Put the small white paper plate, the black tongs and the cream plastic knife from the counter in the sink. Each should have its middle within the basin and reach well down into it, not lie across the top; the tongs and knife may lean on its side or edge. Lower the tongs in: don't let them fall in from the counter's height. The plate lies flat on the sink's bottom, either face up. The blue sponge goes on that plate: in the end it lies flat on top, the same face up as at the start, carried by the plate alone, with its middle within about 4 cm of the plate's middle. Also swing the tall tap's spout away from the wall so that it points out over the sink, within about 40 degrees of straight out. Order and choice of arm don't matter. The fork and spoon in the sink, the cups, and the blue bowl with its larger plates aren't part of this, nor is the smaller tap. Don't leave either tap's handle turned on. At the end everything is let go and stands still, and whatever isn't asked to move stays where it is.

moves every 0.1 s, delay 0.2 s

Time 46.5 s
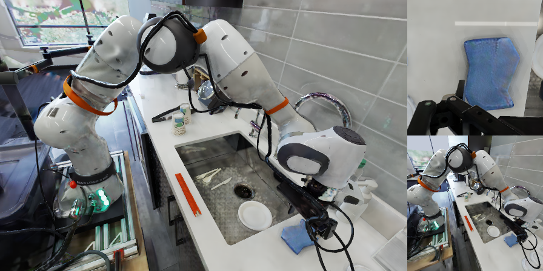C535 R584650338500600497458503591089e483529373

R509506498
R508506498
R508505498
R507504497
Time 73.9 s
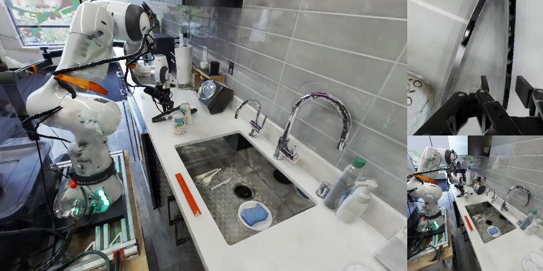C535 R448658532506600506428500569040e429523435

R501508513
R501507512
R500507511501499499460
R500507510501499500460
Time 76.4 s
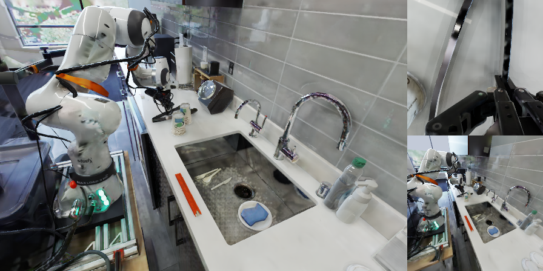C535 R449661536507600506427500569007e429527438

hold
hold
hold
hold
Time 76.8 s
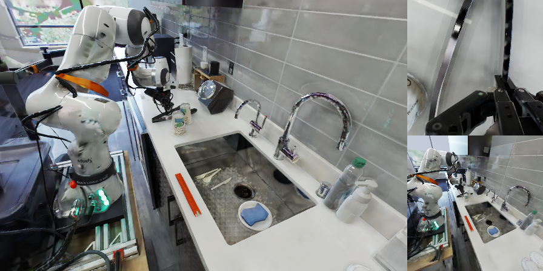C535 R448661535507600506427501569007e429526437

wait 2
R498489500501499501494
R496478500501498501494
R488462496504494504494
R479450491506490506494
R474441485507488509494
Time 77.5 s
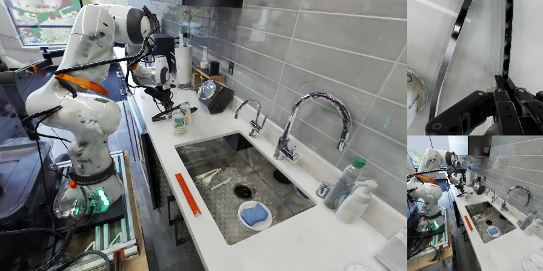C535 R448658536507599508427500568007e429524436

R474437479508488510494
R477436476508489509494
R479436475508491509494
R486440469506494508494
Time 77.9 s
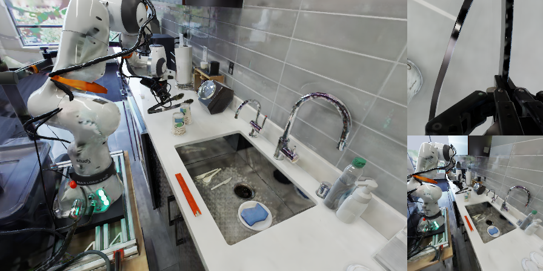C535 R442642534499599515422490561007e429514426

R493444464505496507494
R506462458502498504494
R515479454
R521491453498500501494
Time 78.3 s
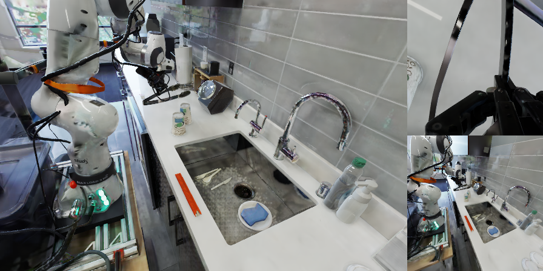C535 R438625527492597522421480558007e427503413

R516497463
R517498465499500501494
R519497466499500501494
R523497463499500501494
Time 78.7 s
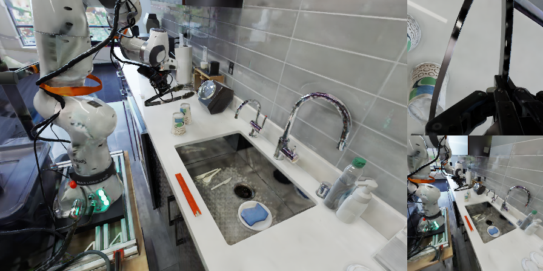C535 R445622514493598521422481560007e425498403

R520496470
R521495470500500500494
R521495468500501500494
R524495465
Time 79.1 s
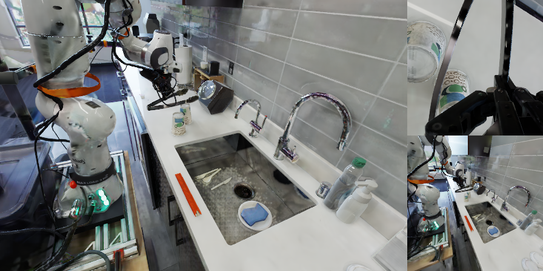C535 R452623504493598519423483562007e424496397

R520495472500500500494
R521494471500500500494
R522494470500500500494
R524495466500501500494
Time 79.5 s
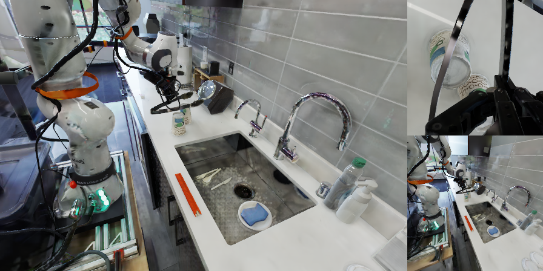C535 R459623494495598518425484565007e423494392

R520495472
R521495471500500500494
R522495470500500500494
R525495467500500500494
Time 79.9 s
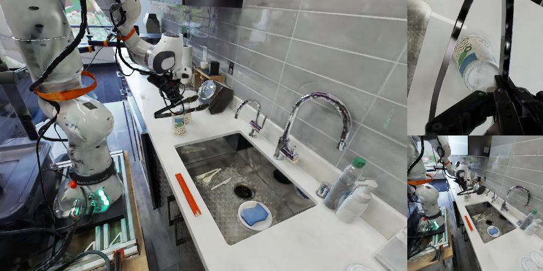C535 R466623484496599517427486567007e421493387

R521494473
R522495472500500500494
R523495470499500500494
R526496467499500499494
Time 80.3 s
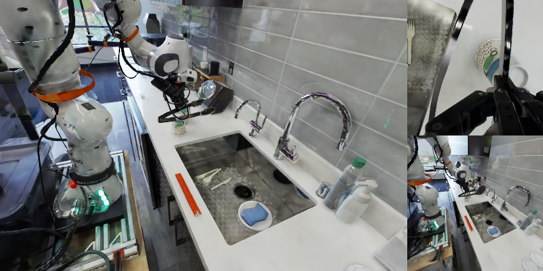C535 R473623474498599516429487569007e420492383

R522495473
R525497472499499499494
R527500471498499499494
R532502467498500499494
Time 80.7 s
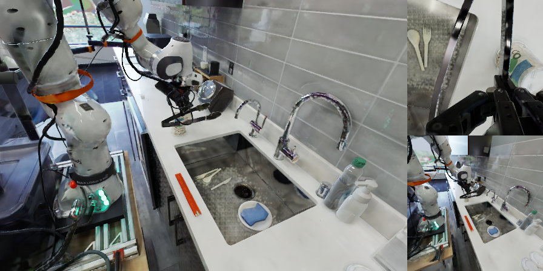C535 R480624464499599515432488572007e420492380

R527502473
R529504474498499498494
R532507475498499498494
R536510473498500498494
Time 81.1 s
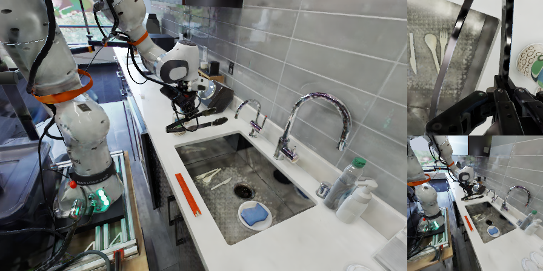C535 R487626455500599513434490574007e420492378

R533509479
R535514480499499498494
R537518481499499497494
R541522479498500497494
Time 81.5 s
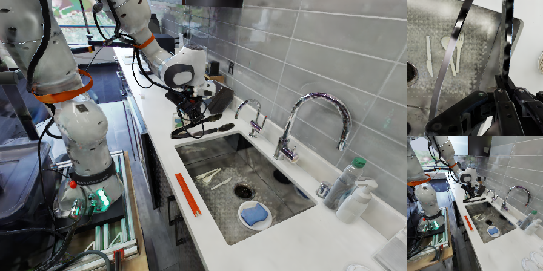C535 R494628446501599512436491576007e422492378

R536520484
R538522485498499498494
R541523486498499498494
R546525485498500498494
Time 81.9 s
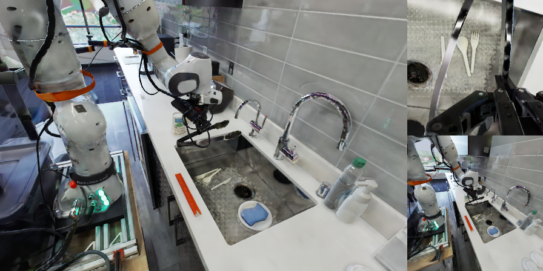C535 R501633439503599511438493579007e427493381

R542522488
R543524488498499499494
R545526488498500499494
R548529486498500498494
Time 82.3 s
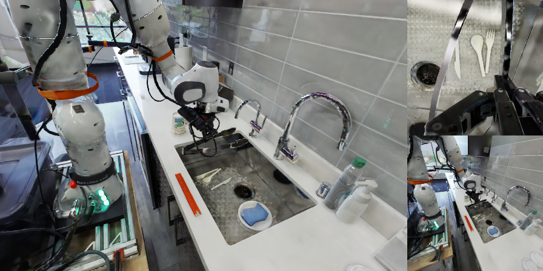C535 R509639433504600509441495580007e434495384

R542525489
R541529490499500499494
R540533491
R543537490499500499494
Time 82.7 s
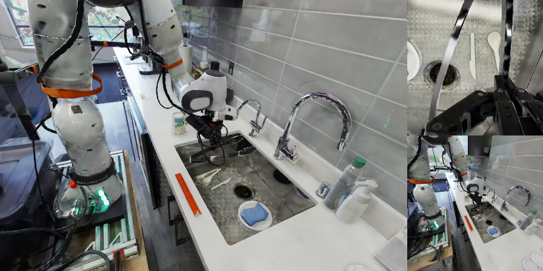C535 R518646427506600506443498582007e442498388

R538532493
R533538496
R530543499500499499494
R529549500
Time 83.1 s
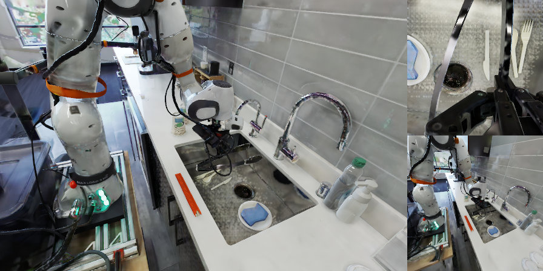C535 R525654422507600505444500583007e451503392

R525543503
R521547506
R519549509
R517553510
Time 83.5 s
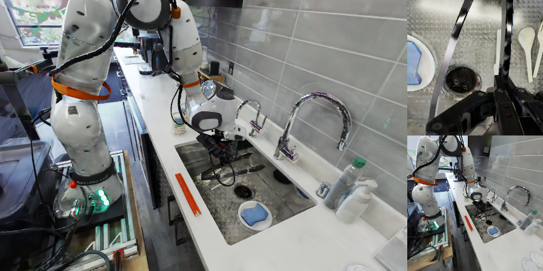C535 R530664419508600503445501584007e460510396

R516546510
R515549509
R515551510
R515550510
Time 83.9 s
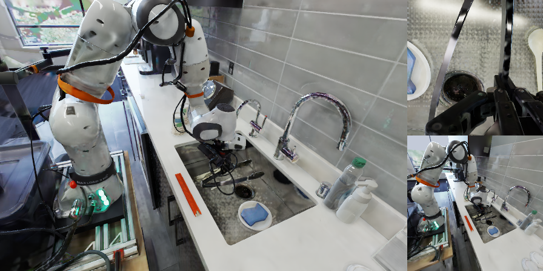C535 R531676420508600503445502583007e468518399

R514548510
R514544509
R513532509
R512528509
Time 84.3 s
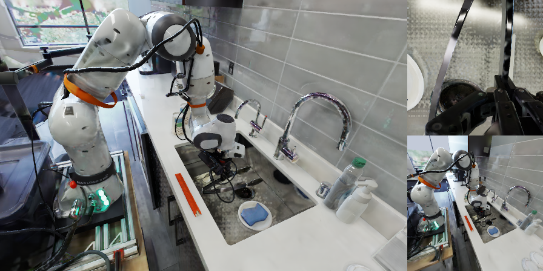C535 R532688420508600503445502583007e475526401

R511525509
R510524509
R509520509
R508519508
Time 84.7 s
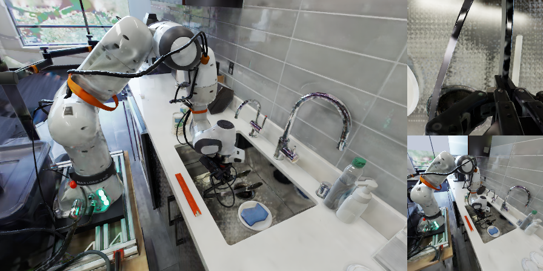C535 R533694420508600503445502583007e478532402

R508519508
R508519508
R507519508
R507520508
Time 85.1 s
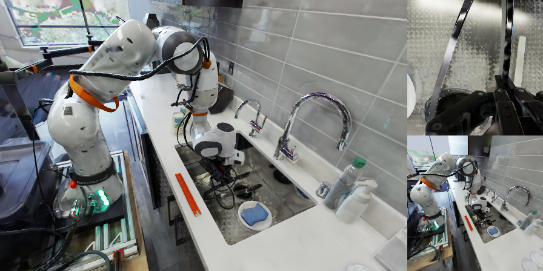C535 R533697420508600503444502583007e480535403

R507518508
R507515507
R507512507
R507510507
